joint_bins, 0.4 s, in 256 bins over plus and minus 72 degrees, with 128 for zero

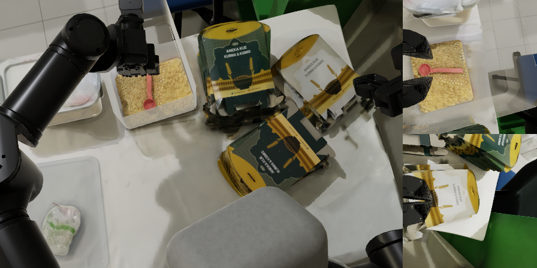R joints 16 -44 -30 -132 -39 80 22, 397 -407 161, 56 17 -81, 29 -96 0, 0. L joints 93 158 86 -62 149 52 64, 541 88 153, 17 1 -99, -16 -99 -4, 28. Camera 147 35 1136, 21 -5 -98, -23 -97 0

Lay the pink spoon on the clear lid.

128 128 128 128 128 128 128 0 136 133 125 138 113 126 112 83
